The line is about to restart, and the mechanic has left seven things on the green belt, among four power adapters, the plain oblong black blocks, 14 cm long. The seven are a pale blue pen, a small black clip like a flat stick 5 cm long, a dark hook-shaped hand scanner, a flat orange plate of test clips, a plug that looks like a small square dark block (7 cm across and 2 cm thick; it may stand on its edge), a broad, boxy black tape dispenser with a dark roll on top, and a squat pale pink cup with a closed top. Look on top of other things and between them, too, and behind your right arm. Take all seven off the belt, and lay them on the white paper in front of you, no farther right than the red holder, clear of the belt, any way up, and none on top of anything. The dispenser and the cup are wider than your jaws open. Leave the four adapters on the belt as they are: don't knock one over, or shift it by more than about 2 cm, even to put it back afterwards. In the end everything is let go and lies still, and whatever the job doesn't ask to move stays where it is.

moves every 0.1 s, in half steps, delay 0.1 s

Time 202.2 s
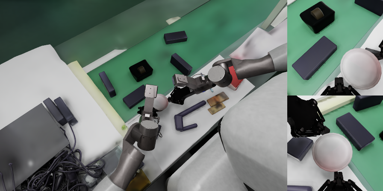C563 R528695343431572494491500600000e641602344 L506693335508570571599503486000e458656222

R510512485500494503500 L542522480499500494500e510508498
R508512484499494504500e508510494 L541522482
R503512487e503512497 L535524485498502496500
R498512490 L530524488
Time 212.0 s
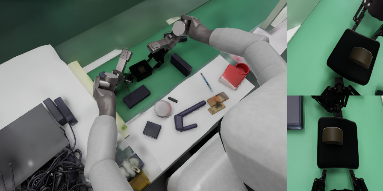C563 R509704404448584484447483583048e593619358 L482704388531571563590500456000e468639266

R482482488 L521484509
R480476486 L522478508
R480466489 L524466509
R479458491499496504500 L521458509
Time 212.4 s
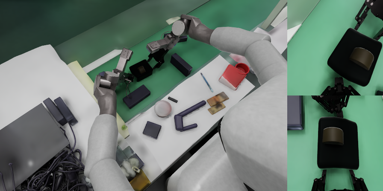C563 R510702404449585484447484584048e594618359 L482704388529572562590500457000e468639266

R479466491499496504500 L521464509504504498500
R478478490501496506500 L521476509504504498500
R479486488499496504500 L522482508503504497500
R479486488499496504500 L522484508504504495500
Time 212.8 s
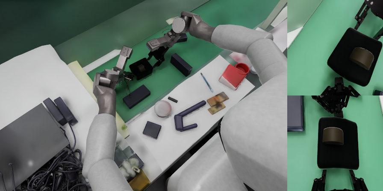C563 R510699404450585485447484583048e595617359 L482701388529573562590501457000e467638266

R479486488499496504500 L522484508505504497500
R479488488499498504500 L522484508505504497500
R479488488499498504500 L522484508503504497500e496492505
R480486489498496506500 L522484508e498492506
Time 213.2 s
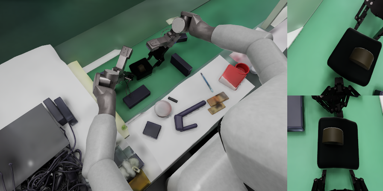C563 R510699404450585485447484583048e595616359 L482701388529572562590501457000e467638266

R479486488498496506500 L521484509504504498500
R479486488498496506500 L521486509504504498500
R479488488 L522486508504504498500
R479488488 L522486508504504498500
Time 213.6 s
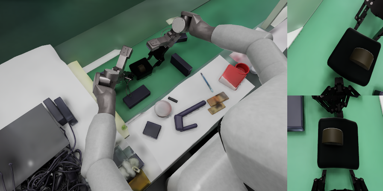C563 R510699404450585484447484583049e595616359 L482701388529573562590501457000e467638266

R479488488 L522484508505504497500
R479488488 L521486506504504495500
R479488488 L521486506
R479488488 L521486506
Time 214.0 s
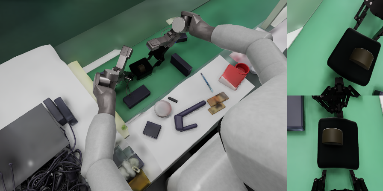C563 R510699404450585484447484583049e595617359 L482701388530572562590501457000e466638266

R479488488 L521484509
R479488488 L521484509
R484476485 L526474506
R488466483 L530462504
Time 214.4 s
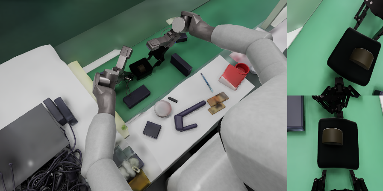C563 R510699404450585484447484583049e595616359 L482701388530573562590500457000e466638266

R493458484 L534454502504504498500
R491458482 L534456502504504498500
R495464481 L538462500505504497500
R500468477 L542468498504504495500
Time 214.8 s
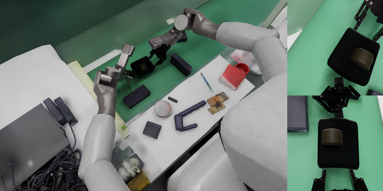C563 R512695403450585484447484583049e600614359 L484696387529573562590501457000e465638264

R505470475 L546470494504504495500
R503472477 L546468494505504497500
R505474475 L546470494505504497500e492500494
R506476474 L549474494504504495500e494500495
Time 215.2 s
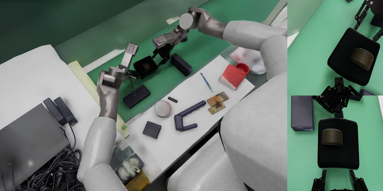C563 R516692401450585484447484583049e607612359 L489693385529572563590501457000e464640262

R506476474 L548476492503506497500
R506478474 L549476494503506497500
R507480472 L550478492504504495500
R509482474 L550478492505504497500
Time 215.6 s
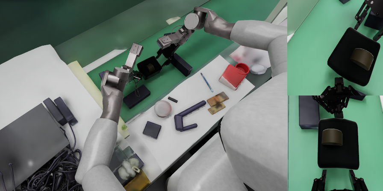C563 R521690399449585484447484583049e613611358 L494691383529573562590501457000e463640261

R509482474499498504500 L552478490504504495500
R509482474 L552478490504504495500
R509484474 L552480490504506495500
R509486474499496504500 L553482489504506495500
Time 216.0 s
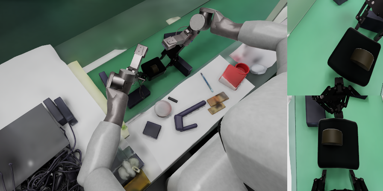C563 R527689396449585485448484584049e619609356 L499690380529573562590501457000e464643259

R509486474499496504500 L552482490504504495500
R510486472 L554482490504504495500e498500499
R511488473 L554482490504504495500e497498500
R510488472 L553482489503506497500
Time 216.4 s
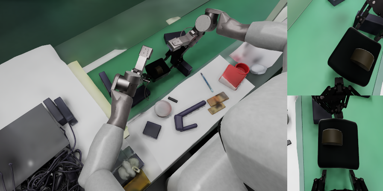C563 R532688394449585485448484584049e625608354 L504690378529572563590501457000e464644258

R510488472499496504500 L553484489504506495500
R510490472 L554484487504506495500
R511492470 L554484487504506495500
R511490473 L556484489504506495500
